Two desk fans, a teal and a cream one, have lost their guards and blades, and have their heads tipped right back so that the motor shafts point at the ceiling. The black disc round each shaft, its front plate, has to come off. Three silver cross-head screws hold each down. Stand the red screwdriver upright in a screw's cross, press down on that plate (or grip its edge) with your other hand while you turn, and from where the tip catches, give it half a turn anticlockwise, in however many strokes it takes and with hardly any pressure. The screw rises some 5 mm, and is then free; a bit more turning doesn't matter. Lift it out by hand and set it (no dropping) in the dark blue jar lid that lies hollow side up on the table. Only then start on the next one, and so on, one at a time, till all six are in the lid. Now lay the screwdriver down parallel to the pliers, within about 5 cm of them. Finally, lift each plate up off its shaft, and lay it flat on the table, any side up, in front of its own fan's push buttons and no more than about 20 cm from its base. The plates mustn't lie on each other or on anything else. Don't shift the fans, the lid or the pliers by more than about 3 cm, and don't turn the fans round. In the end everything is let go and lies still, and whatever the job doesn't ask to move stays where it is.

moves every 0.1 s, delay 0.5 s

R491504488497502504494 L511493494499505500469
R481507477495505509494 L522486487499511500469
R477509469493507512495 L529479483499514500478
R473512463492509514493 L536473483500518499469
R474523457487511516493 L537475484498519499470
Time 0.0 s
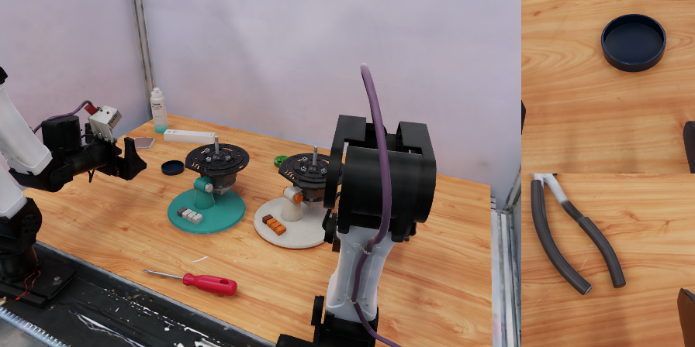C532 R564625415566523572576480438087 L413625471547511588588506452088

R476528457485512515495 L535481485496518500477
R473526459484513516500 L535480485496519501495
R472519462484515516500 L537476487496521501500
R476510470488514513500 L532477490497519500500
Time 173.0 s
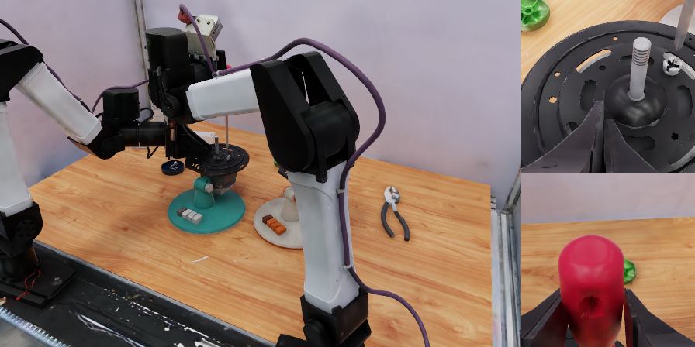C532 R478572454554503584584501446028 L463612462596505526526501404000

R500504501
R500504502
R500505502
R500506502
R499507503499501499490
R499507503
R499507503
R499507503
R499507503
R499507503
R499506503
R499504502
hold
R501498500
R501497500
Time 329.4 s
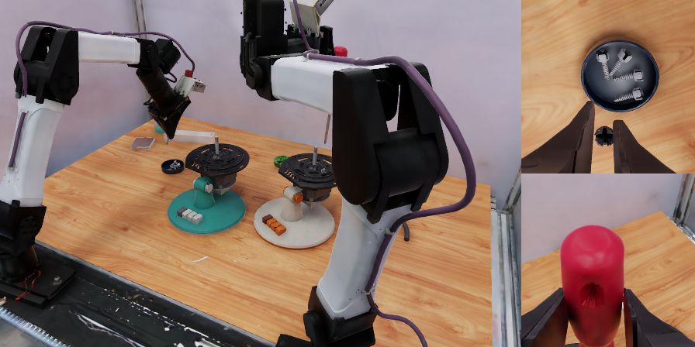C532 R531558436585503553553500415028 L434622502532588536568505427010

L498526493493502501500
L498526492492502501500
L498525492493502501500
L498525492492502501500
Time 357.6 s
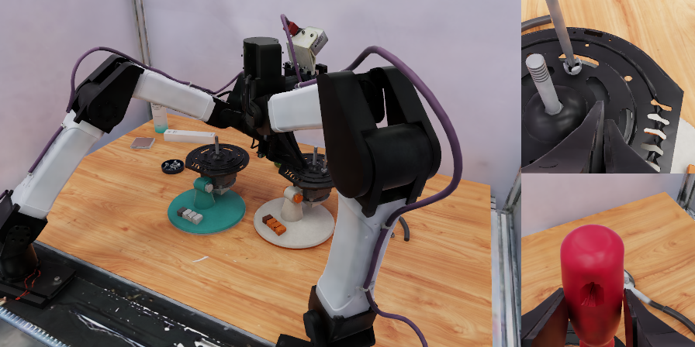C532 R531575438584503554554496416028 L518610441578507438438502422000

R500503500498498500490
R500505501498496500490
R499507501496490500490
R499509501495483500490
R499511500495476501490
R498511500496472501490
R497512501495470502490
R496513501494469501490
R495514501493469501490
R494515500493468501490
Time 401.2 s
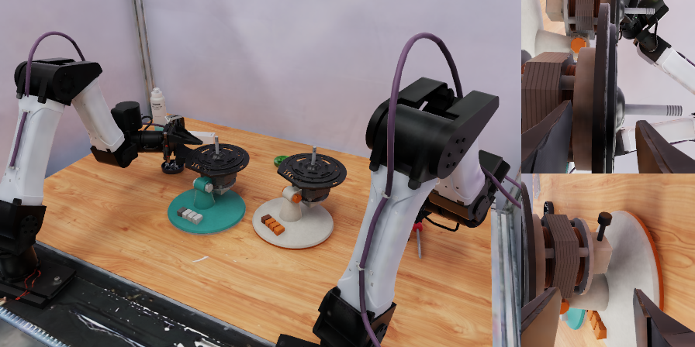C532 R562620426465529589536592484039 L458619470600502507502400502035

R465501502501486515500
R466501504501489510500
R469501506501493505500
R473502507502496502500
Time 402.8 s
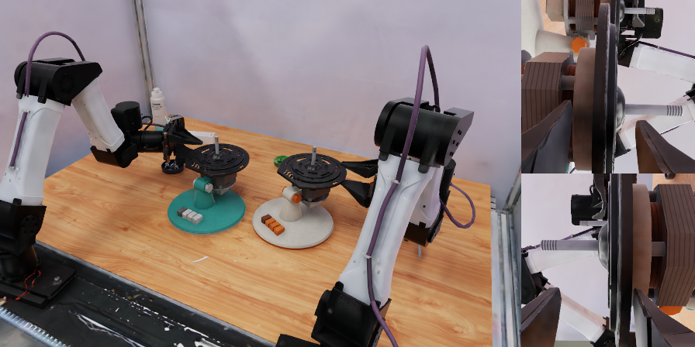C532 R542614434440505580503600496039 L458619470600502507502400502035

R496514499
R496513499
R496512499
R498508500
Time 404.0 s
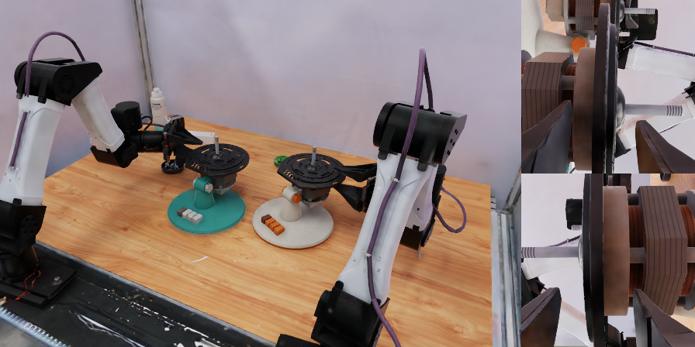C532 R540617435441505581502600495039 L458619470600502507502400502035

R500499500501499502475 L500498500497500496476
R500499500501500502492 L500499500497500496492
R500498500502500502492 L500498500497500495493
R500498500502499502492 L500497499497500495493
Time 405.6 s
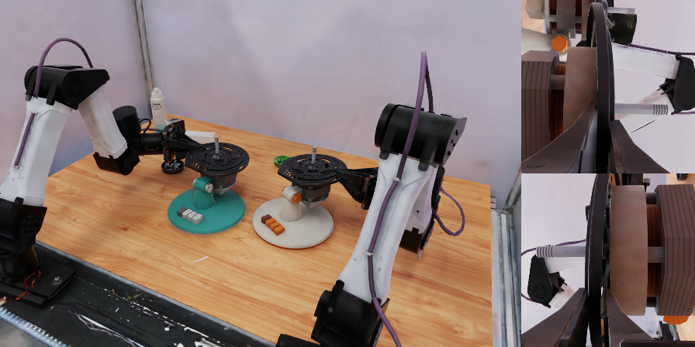C532 R540612435441501581498600497005 L458616470600496507496401509005

R501465502 L501465500
R501464502 L501464500
R501471502 L500471499
R501479501 L500479499
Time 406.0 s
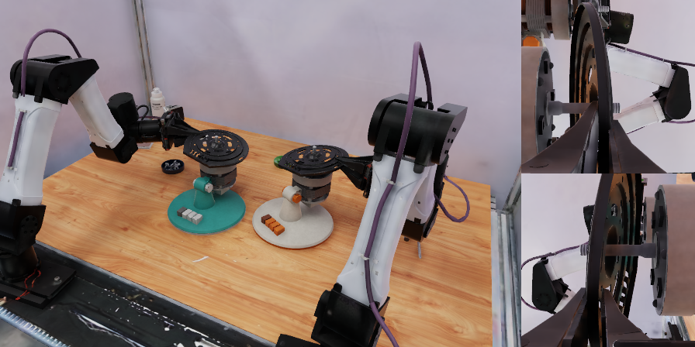C532 R540606435441501581497600496005 L458607470600495507495400507005

R501486501 L500485499
R501488501 L500488499
R501487500 L500487499
R501487501502499498496 L500487499
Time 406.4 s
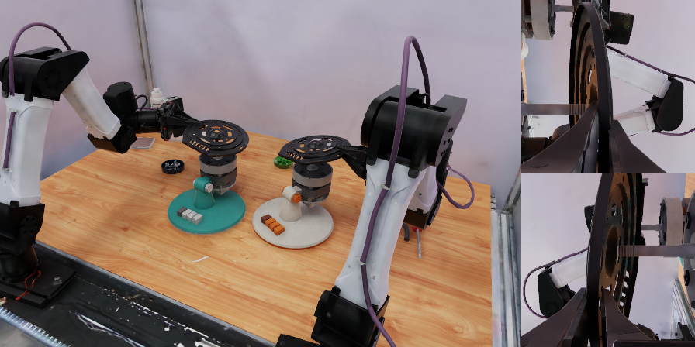C532 R540599435442501581497600497005 L458601471600495507495400507005

R500487500503499498496 L500487499
R500490499503500498496 L500489499
R500495499 L501494500
L501499500
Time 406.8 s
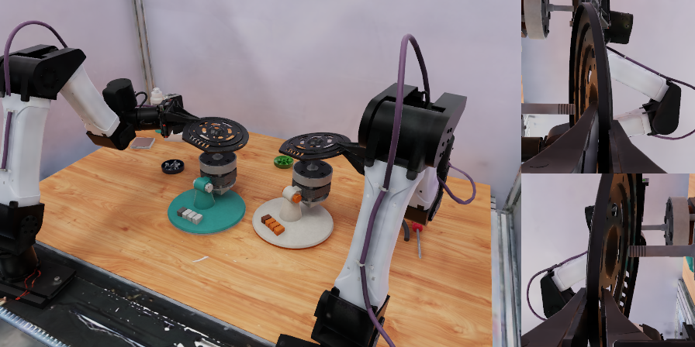C532 R540598435441501581496600495005 L458600470600496507495401509005

hold
L501502501
L500502501
L500502501
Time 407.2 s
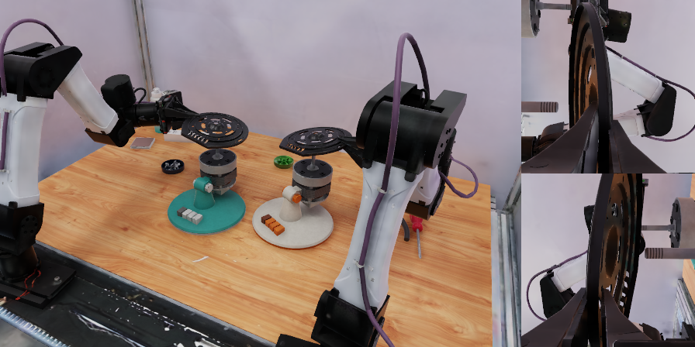C532 R540595435441501581498600497005 L458597470600495507494401509005

L500502500
L500502500
L500502500
hold
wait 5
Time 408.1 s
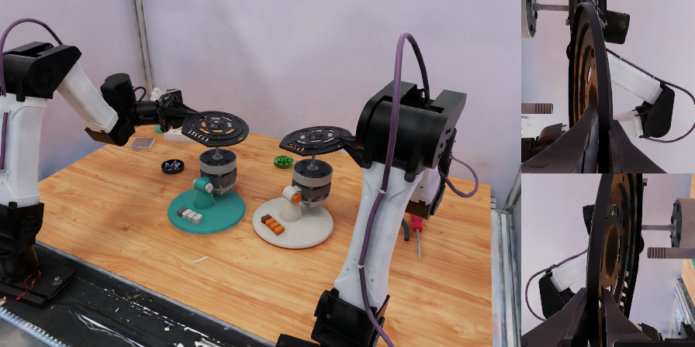C532 R540595435441500581498600498005 L458596470600495507494401509005

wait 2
R488500492498499500496 L495500486
R475499483498499499496 L489498472
R464498475498498498496 L484496459499500499496
R467497479499498498496 L486489464503500498496
R469501481498498496496 L485486465506500497496
R470509481496499497496 L483490464506500498496
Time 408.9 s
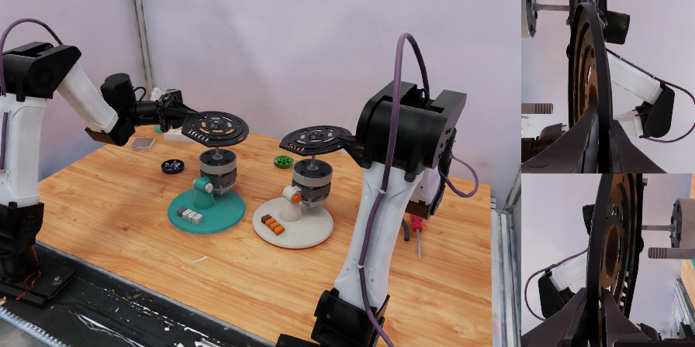C532 R540595435441500581498600498005 L458597470600495507494401509005

R465514477494499496496 L480495458504501500496
R462518474494497493496 L476499458507501503496
R464524475493495491496 L475504459510501505496
R470530478492496490496 L475511465510501507496
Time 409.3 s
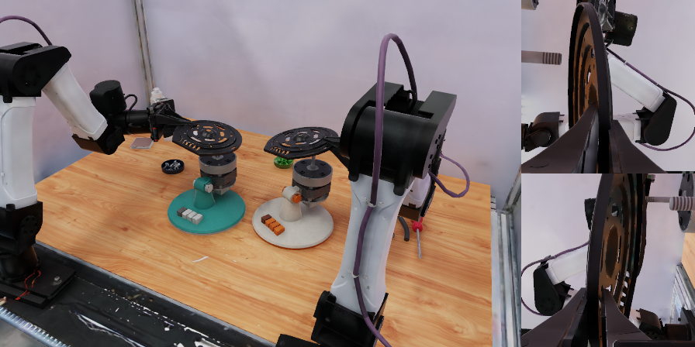C532 R530592428438501578501600500005 L454597460600496508495401512005

R471539478489494489496 L473523468510501511496
R471544476488493488496 L473532471510502514496
R472543475488493488496 L473535472509502515496
R471544472488492487496 L472540469509503517496
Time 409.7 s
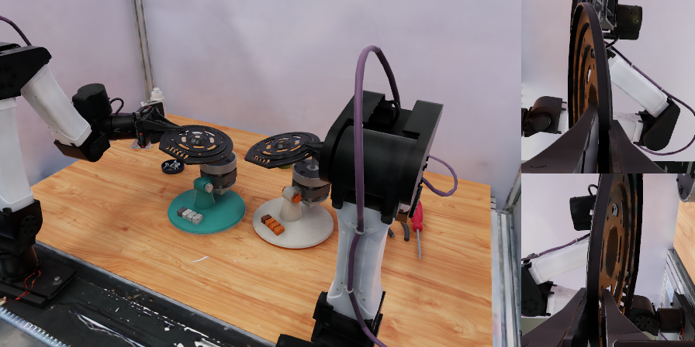C532 R519592420435506576508600499005 L449595447600497508496400509005

R470545470488491486496 L471545466508504518496
R472543471489491487496 L472545465506505517496
R471544469489490486496 L471543463506505516496
R471544468489491486496 L471540463507505516496
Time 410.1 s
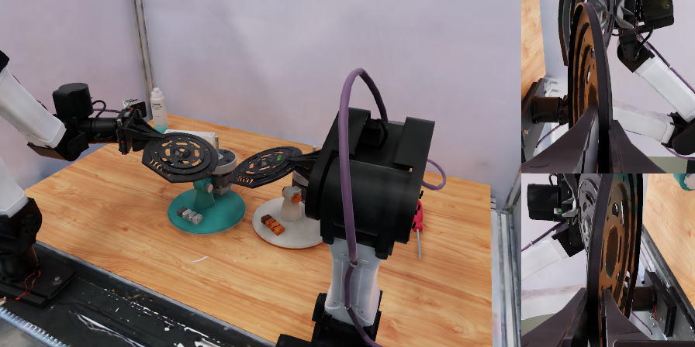C532 R511599415433518572519598494005 L441598440599505511505400495005

R473540470490491486496 L472534466508505514496
R476541472491492487496 L475533469509505513496
R481542475492493488496 L477533471508505512496
R488542481493495491509 L484531478506504508509
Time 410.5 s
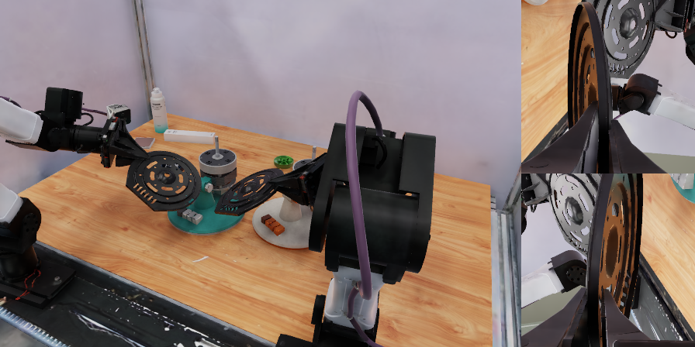C532 R502607409430531564532594489005 L433608434597520513522404485005

R495539486495497493500 L490529484504503504500
R502531492496499494514 L494525488502503502514
R504525495498498493511 L495519494502502502511
R504519496500498493520 L494514500504502502520
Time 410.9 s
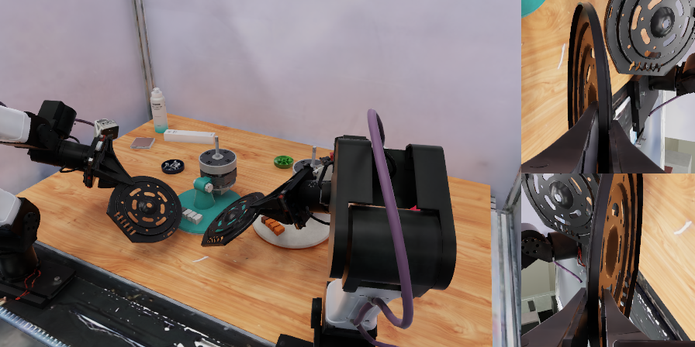C532 R494616402430544556544589486005 L426618427593534514536410476005

R505519496499498492511 L494514502505501503511
R506520494498498492517 L494516502504501503517
R506523493497498492509 L494516502504501503510
R507526492496498493506 L494519501504501502507
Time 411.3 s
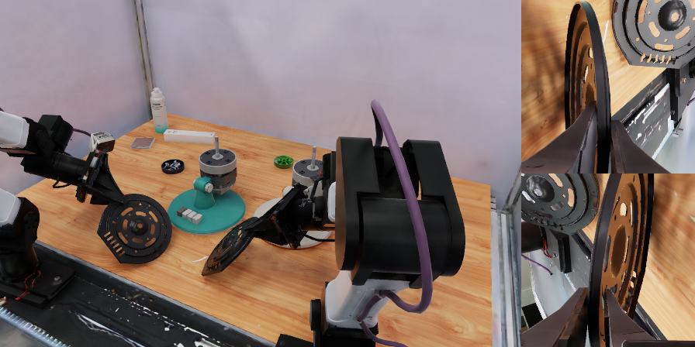C532 R493625400432551553550585482017 L423625423591539514542414472017

R507528491495498493500 L493520501504501502500
R508530490495498493500 L493522501505501502500
R508531489495498493500 L494522502505501502500
R509530489496498493500 L493522503505501502500
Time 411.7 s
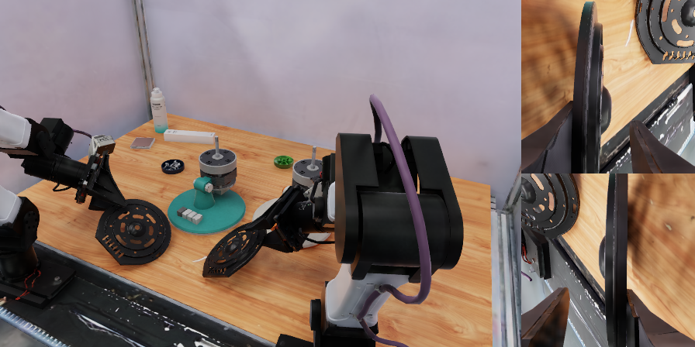C532 R495628400435555553555582484036 L421629425589543515546417468035

R509529491497498494500 L493521504505501502500
R512522491499498495500 L491516506504501501500
R514517492499498496500 L489511507504501500500
R516510491500497497500 L488504508503501499500
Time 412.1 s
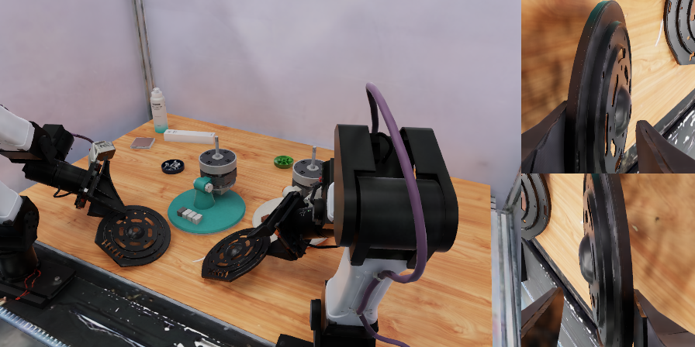C532 R496634399439560551560578481036 L419635426587547517550421465035

R515506488499496499500 L487498511503502498500
R511497486497495500500 L489487510503502497500
R506487486497494502500 L491480505501503497500
R500470489498494503500 L496467497499503496500
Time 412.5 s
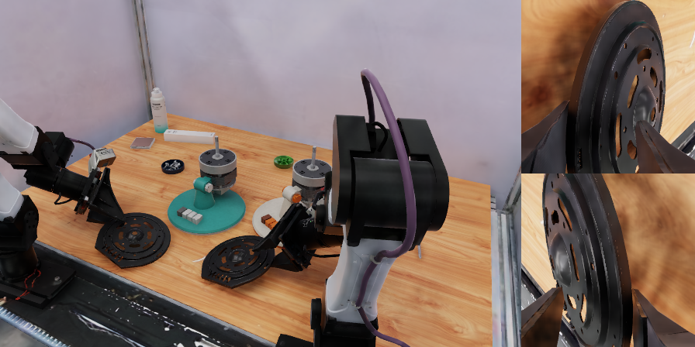C532 R500639399442564551564574479036 L417641428584550518553423464035

R496457491499494503500 L500457493498502495500
R493466490498495504500 L502464491498501495500
R492480488496495505500 L503476490496501495500
R492497485493496505500 L504489488494501495500
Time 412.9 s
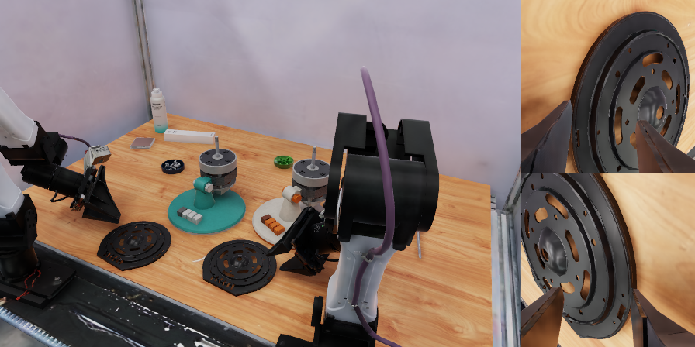C532 R506641397446567551567571477036 L412640433583551521555427460035

R492501486493496505500 L503494490494500495500
R493499490496496504500 L503494494496500495500
R494499492497496504500 L503494496497500495500
R495498495498497503500 L503495497498500495500
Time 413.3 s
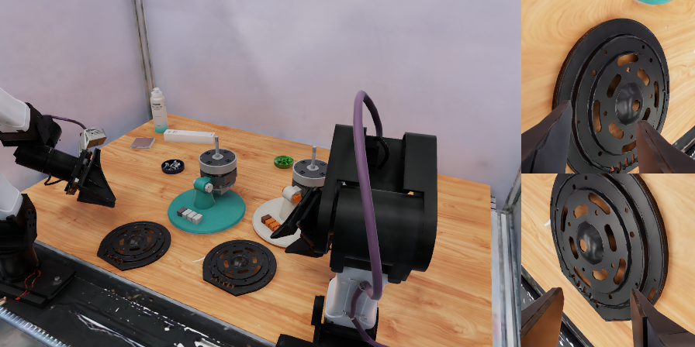C532 R507630399446565554568571482036 L411630434583551522555429457035

R496498497499498503500 L503495499499500495500
R498497500 L503495500500500496500
R499498501 L502496501
R501499502 L501497501
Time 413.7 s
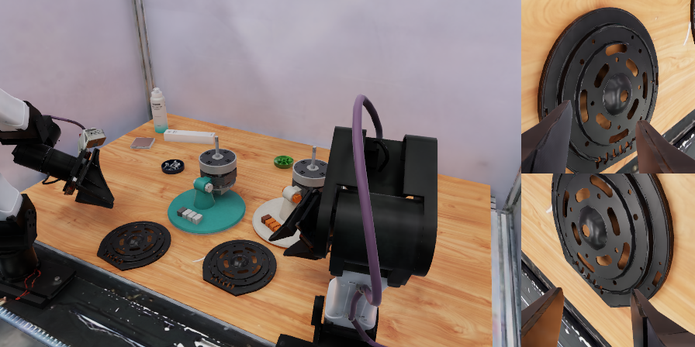C532 R506630396444566550567572480036 L411630432583552519555427460035

hold
hold
hold
hold
